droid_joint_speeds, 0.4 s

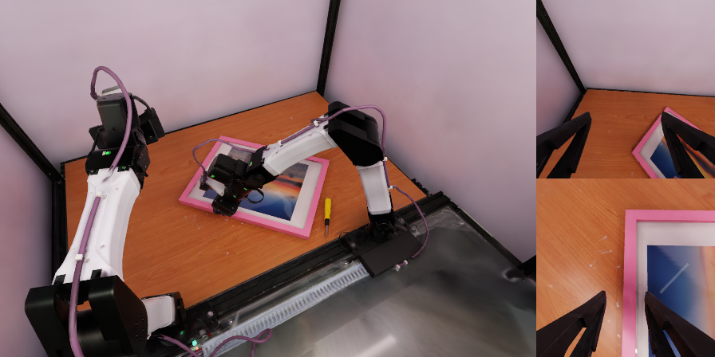R joints 57 113 72 -17 6 9, 279 83 54, 38 38 -84, 71 -71 0, 47. L joints -17 68 66 -20 -16 -9, 382 238 346, 94 1 -34, 3 -100 6, 87. Camera -250 178 782, 59 -29 -76, -44 -90 0

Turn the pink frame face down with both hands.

[0.00, 0.00, 0.00, 0.00, 0.00, -0.01, 0.47, 0.00, 0.00, 0.00, 0.00, 0.00, 0.00, 0.00]
